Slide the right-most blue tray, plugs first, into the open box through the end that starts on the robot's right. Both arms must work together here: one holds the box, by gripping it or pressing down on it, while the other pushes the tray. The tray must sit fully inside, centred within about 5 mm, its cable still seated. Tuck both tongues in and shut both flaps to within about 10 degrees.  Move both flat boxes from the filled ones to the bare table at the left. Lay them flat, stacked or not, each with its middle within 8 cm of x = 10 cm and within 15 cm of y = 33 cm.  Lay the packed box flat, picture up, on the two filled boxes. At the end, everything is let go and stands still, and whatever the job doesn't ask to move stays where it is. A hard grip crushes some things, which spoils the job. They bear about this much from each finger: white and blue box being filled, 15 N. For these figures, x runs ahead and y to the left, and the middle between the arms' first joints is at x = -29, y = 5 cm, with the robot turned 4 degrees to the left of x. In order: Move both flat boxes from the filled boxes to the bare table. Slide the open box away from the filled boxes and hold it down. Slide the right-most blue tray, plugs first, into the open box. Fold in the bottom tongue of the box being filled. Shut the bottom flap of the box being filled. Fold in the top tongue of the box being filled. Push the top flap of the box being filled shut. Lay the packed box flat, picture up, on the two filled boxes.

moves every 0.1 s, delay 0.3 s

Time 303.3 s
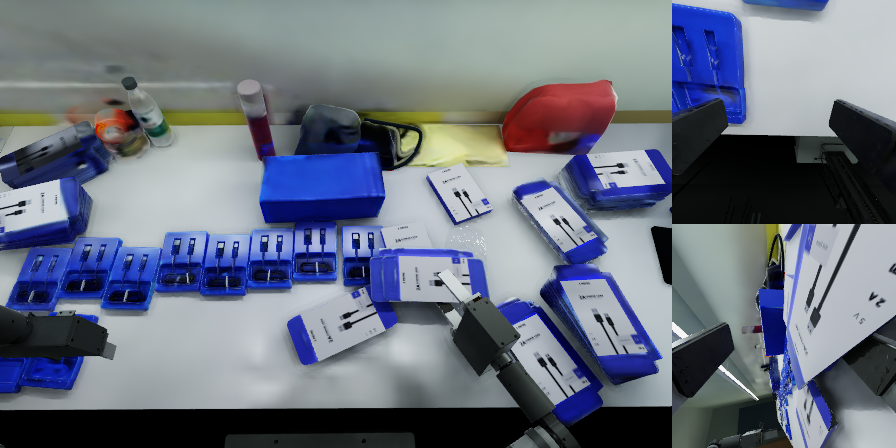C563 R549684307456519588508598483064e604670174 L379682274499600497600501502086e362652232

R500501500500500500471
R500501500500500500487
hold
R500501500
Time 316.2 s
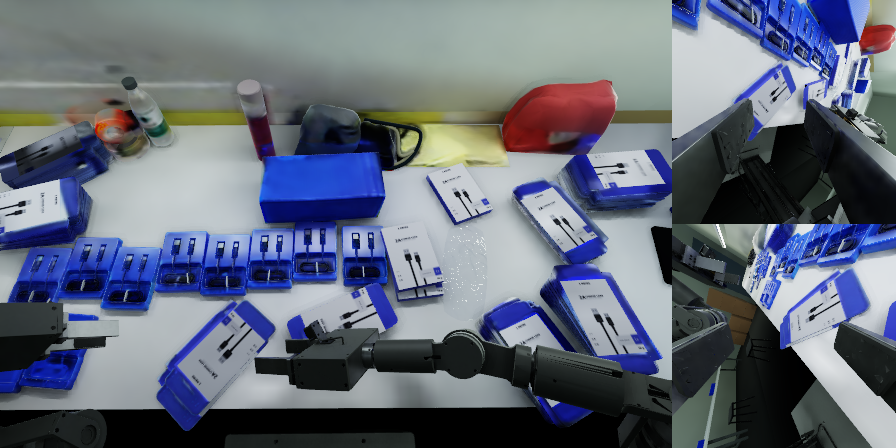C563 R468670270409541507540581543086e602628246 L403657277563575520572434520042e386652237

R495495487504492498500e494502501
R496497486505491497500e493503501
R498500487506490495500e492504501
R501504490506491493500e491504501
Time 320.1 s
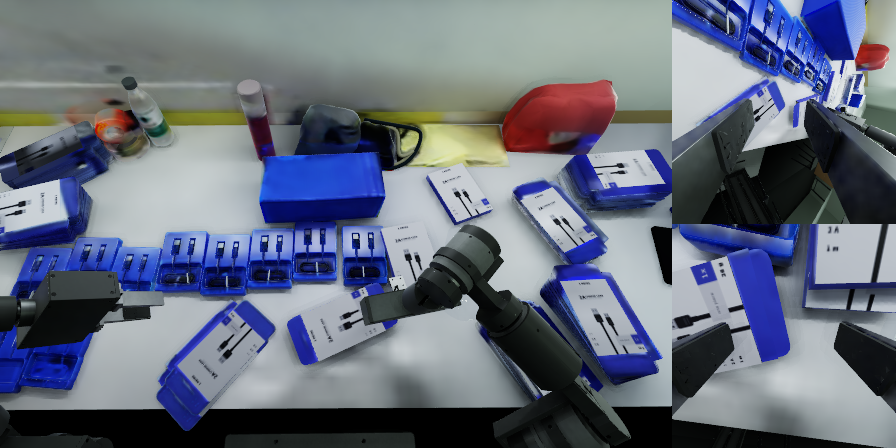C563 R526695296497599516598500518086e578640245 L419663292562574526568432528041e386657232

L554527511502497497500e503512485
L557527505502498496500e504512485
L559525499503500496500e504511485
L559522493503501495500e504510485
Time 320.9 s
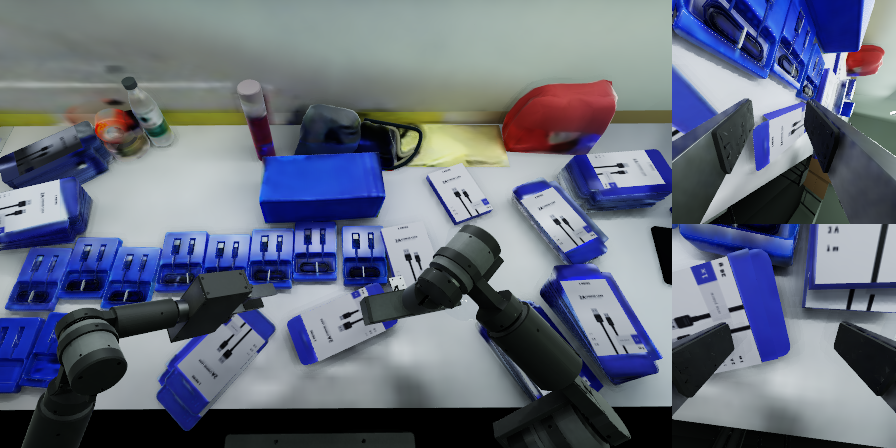C563 R526695296497599516598500518086e578640245 L464683300568565534559424528041e389667220

L535506480502503495500e503505490
L525504485501502496500e502504493
L514502491e501502495
L505500497e501501498
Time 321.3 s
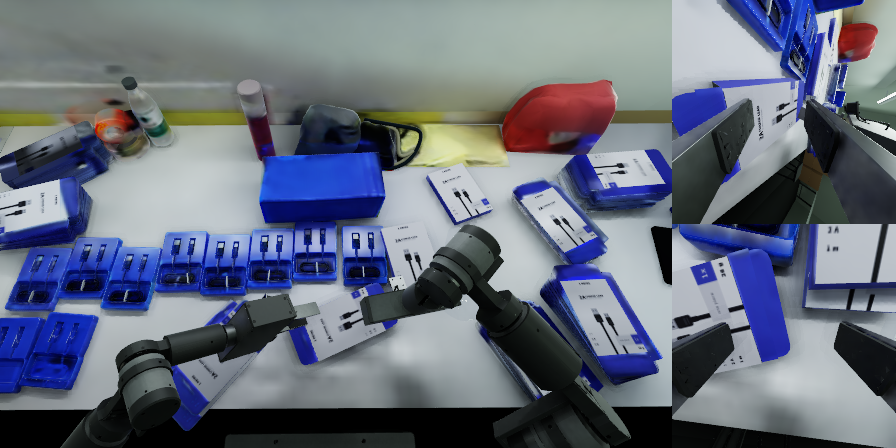C563 R526695296497599516598500518086e578640245 L484687291575557534553418522041e390670215

hold
hold
hold
hold
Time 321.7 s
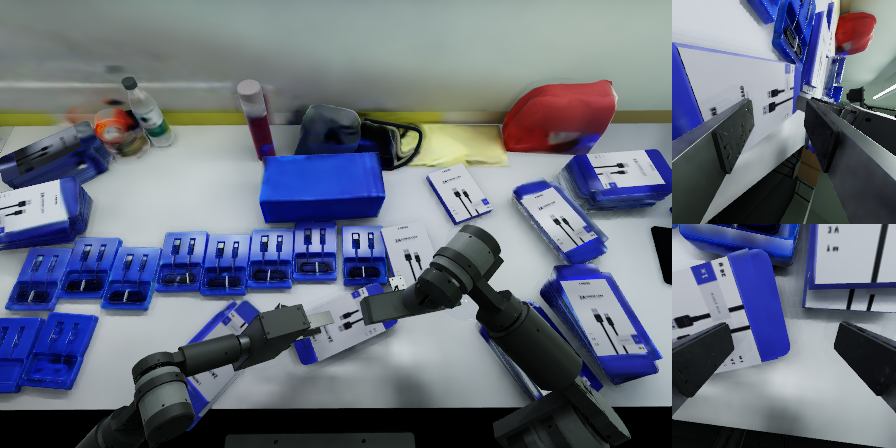C563 R526695296497599516598500518086e578640245 L490688288577555533551417521041e391671213

L500501499
R500501500 L501502499
R500502500 L501503500
L501502500e490499504
R500502500 L501502499e488498505
L500503499
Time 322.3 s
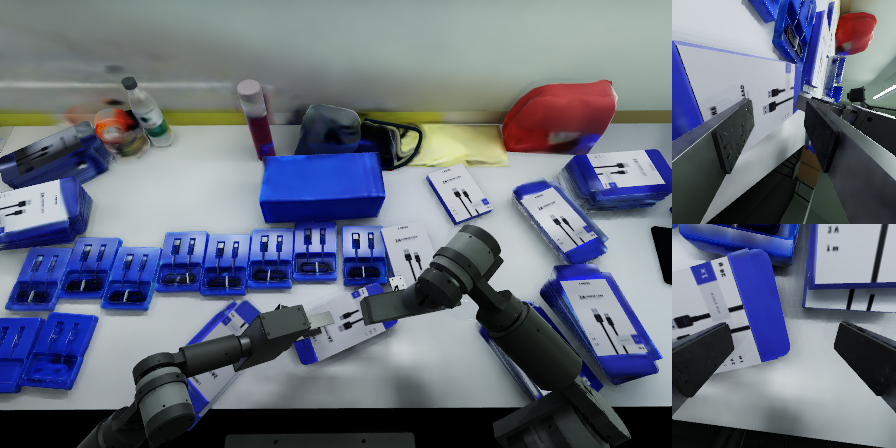C563 R526695296497599516598500518086e578640245 L490688288577555533551416521041e391671213

R500502500 L501502499
L500502500
R500502500 L500502500
R500502500 L501502499
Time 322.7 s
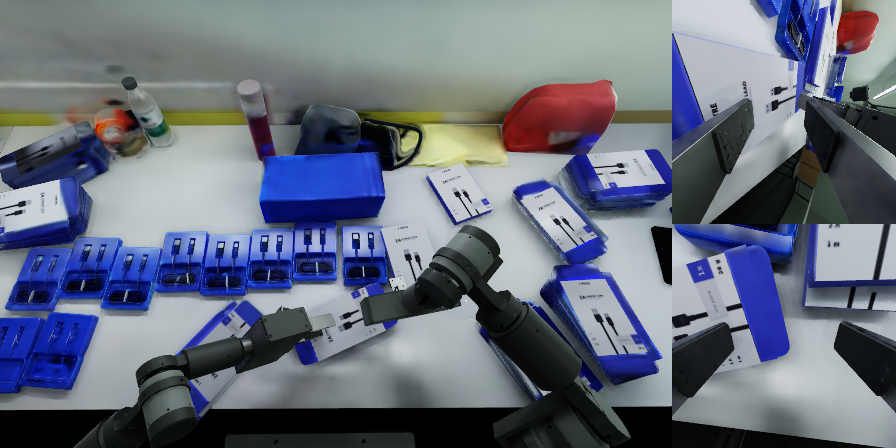C563 R526695296497599516598500518086e578640245 L491689287577555533551417522041e389670214

R500502500 L501502499e493499502
R500502500 L501502500e492499503
R501502500 L500503500
R501502500 L501502499
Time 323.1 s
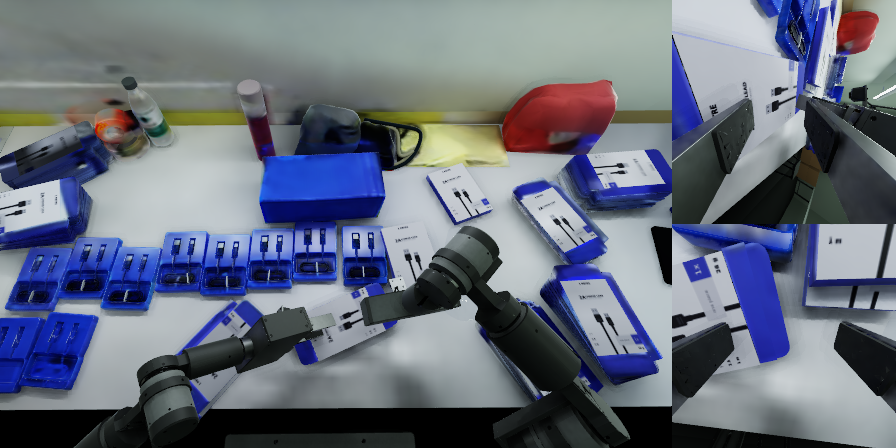C563 R526696296497599516598500518086e578640245 L491690287577555533550416522041e389670214

R500502500 L501502499
L501502499
R500502501 L501502500500499499500
R500502501 L501502500
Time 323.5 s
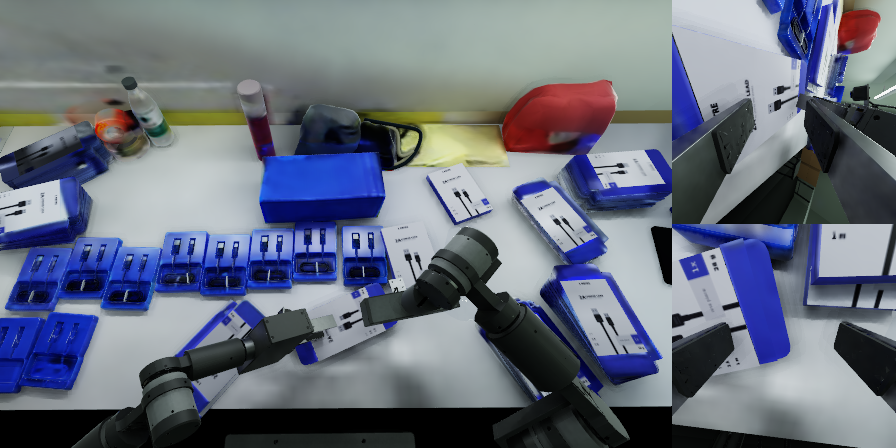C563 R526697295497599516598500518086e578640244 L491691287577555533551417521041e387670215

L500502499
hold
L500501500
L500502500
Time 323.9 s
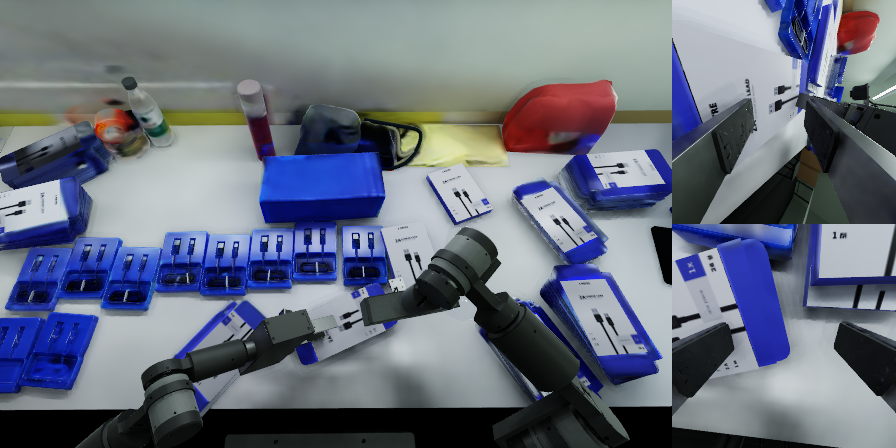C563 R526697296497599516598500517086e578641244 L492692287577554534550416522041e387670214

Le496499503
Le496499503
L500502500
L500502500
L500500500
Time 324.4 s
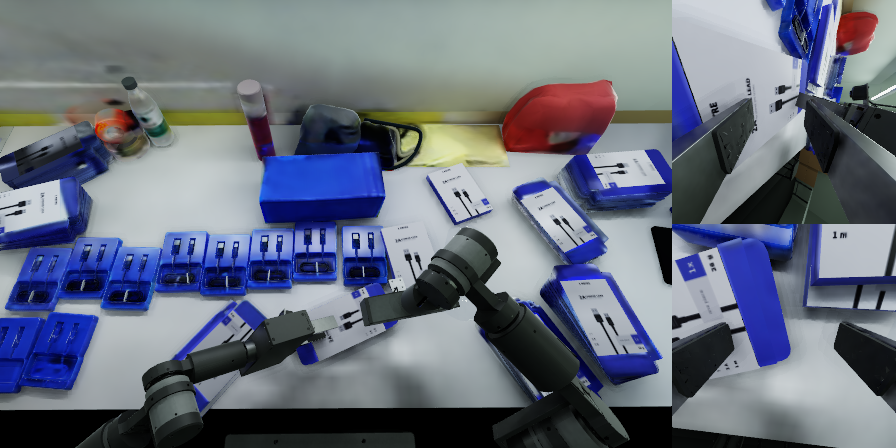C563 R526697296497599516598500518086e578641244 L492692287577554534549416522041e387670214

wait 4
R500501500
hold
R500501500
R500502500
R500502500
hold
hold
hold
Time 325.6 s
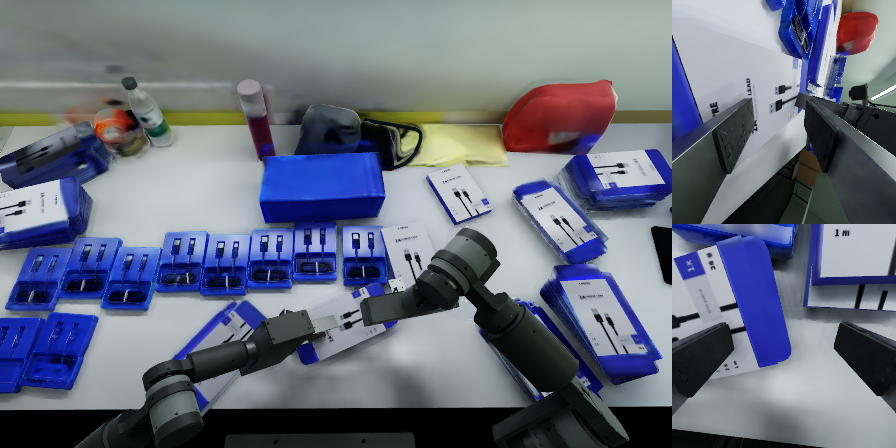C563 R526698296497599516598500518086e578641244 L492692287577554534549416522041e386670215

R500499500
R501498500
hold
R500501500
L500501500
R500501496500502500500 L500501498500502500500
R500501492500503500500 L499500497500504500500
R500501488500504500500 L498500496500506500500
R500500486500506500500 L498500495500507500500
R500501487500505500500 L498501495500506500500
R500501487500505500500 L498500495500506500500
R500501486500506500500 L498500495500507500500
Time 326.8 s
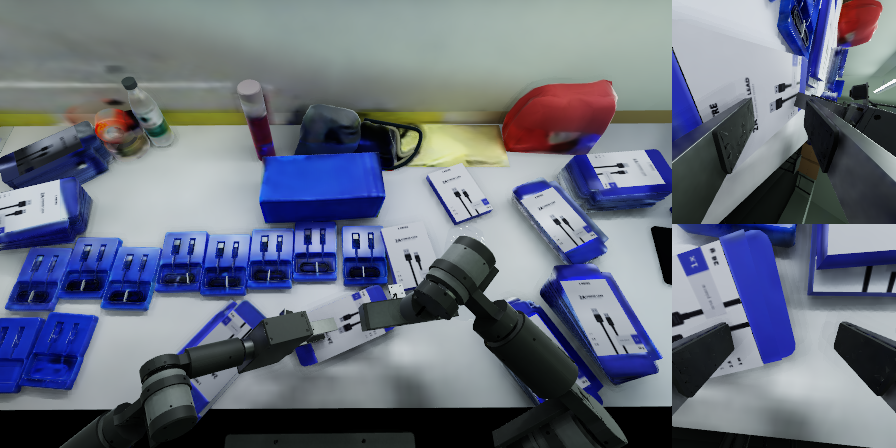C563 R525697292497599517599501511086e578643243 L491692285580554528551416518041e383668218

R499500486500506500500 L499500495500507500500
R499501491500503500500 L499500497500504500500e499498503
R499501491500503500500 L499500496500504500500
R499500487500505500500e502500500 L499501495499506500500
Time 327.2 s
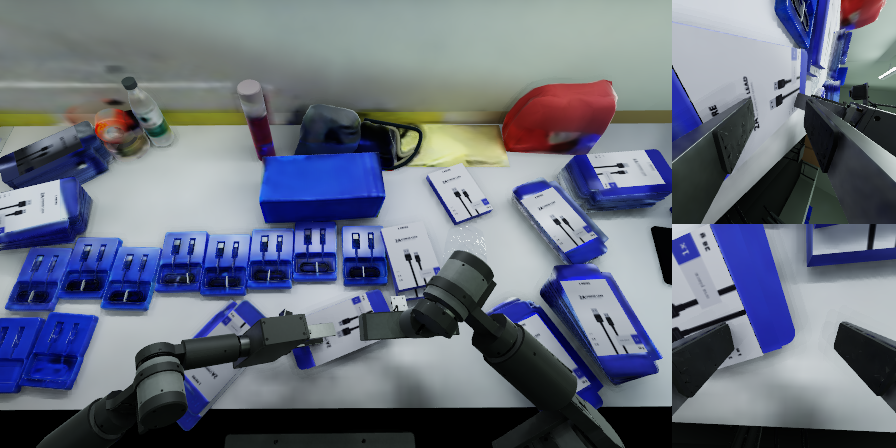C563 R525698287499599517600501504086e579645241 L491692283582554521552416513041e380666222

R499501486500506500500e503500500 L498501495499507500500
R500501491499504500500 L498500497500505500500
R500500491499503500500 L499500497500504500500
R499500489500504500500 L499500496500505500500
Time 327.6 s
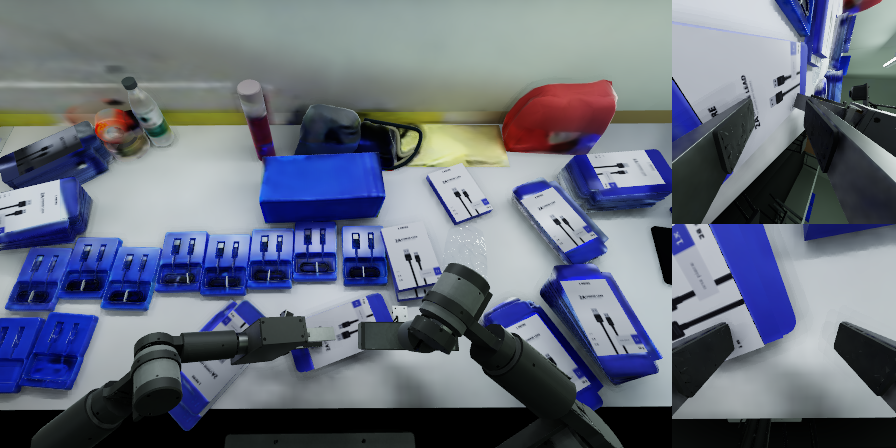C563 R525698282500599517600501497086e579647240 L491692282583554514553416509041e379664224

R498501490500504500500 L499500496500505500500
R499501491500503500500 L499500497500504500500
R499500492500503499500 L499500498500503500500
R499501493500503499500e501497502 L500500498500503500500
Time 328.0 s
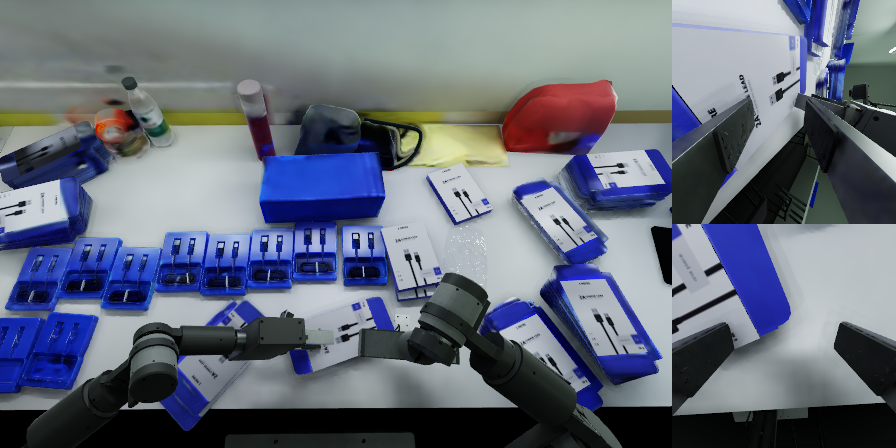C563 R525698278501599517600501490086e579647239 L490692280584554508554416504041e378662227

R499501493e503497502 L500500497500504500500
R499500494500501500500 L499500498500503500500
R499500495500502500500 L499500498500502500500
R499501495500502500500 L500500498500503500500
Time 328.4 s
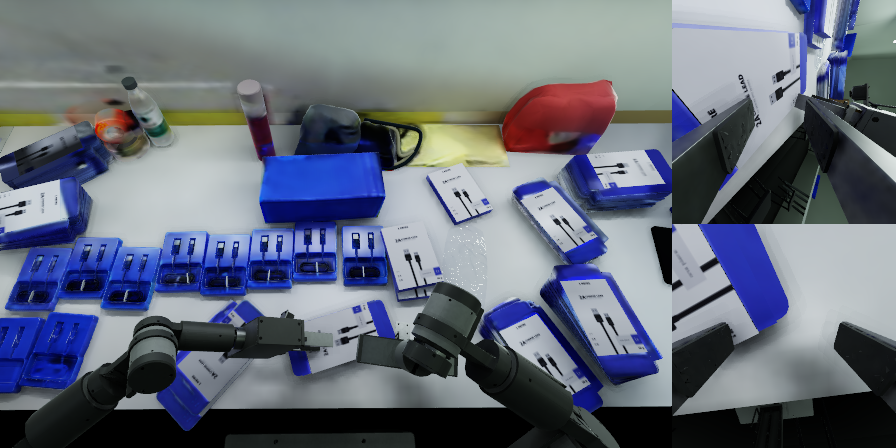C563 R525698275503599517599500485086e579648239 L490692279584554504554416501041e377661229

R499501495500502500500 L500500498
R499500495500502500500 L500500499500502500500
R500500496 L499500499
R500501497500501500500 L499500499500501500500
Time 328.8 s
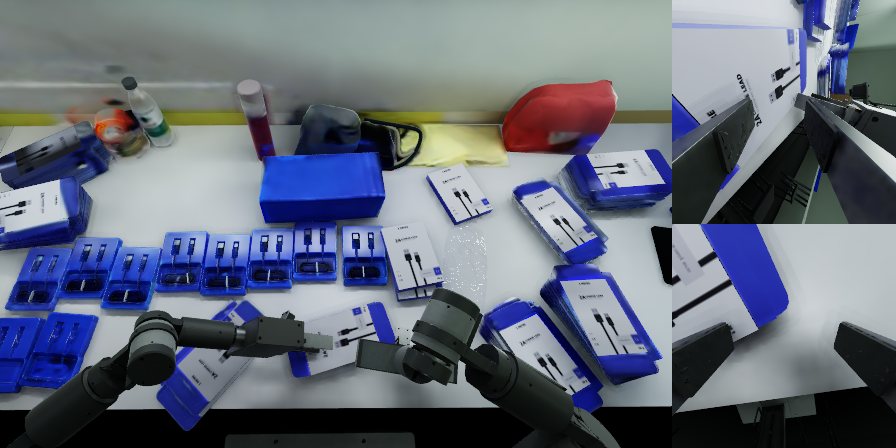C563 R524698273503599517598500483086e579648239 L490692278584554500554416499041e378660230

R499501497 L500500499500502500500
R499500497500501500500e502496503
R499500498e503496503 L500500499
R500500498500501500500 L500500499500502500500
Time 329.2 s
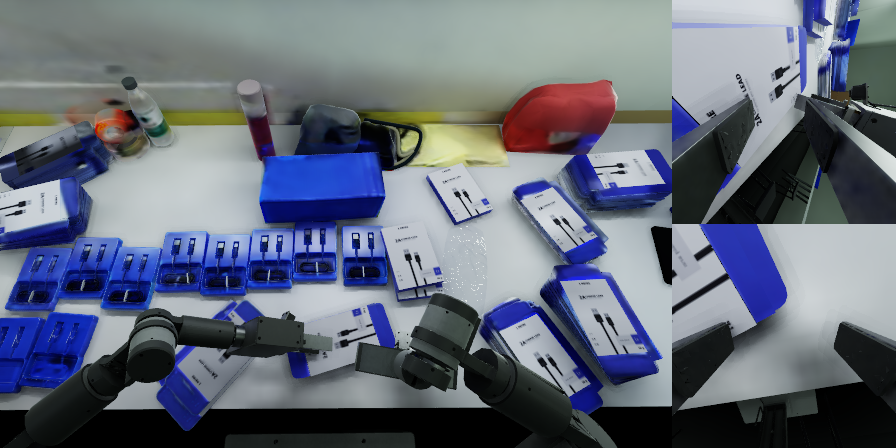C563 R524698271503599517598500481086e579649238 L490692277584554498554416498041e378659231

R500500498 L500500499
R499500498500501500500 L499500498
R499500498 L500500498500502500500
R500501497500501500500
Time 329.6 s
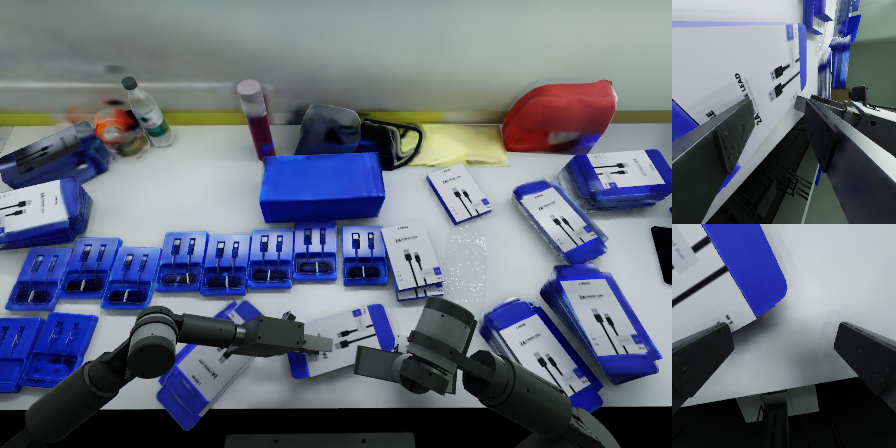C563 R524698270504599516598500480086e579648239 L490692277584554496554416497041e378659232

R500501497
R499500498500501500500 L500500499500502500500
R499500498
R499500497500501500500 L499500499
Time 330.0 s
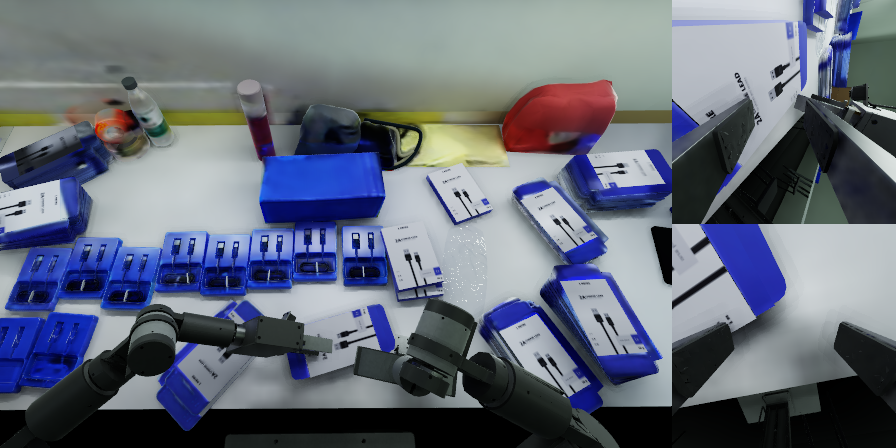C563 R524698269504599516598500478086e579648238 L490692277584554495554416497041e378658232

hold
hold
hold
hold
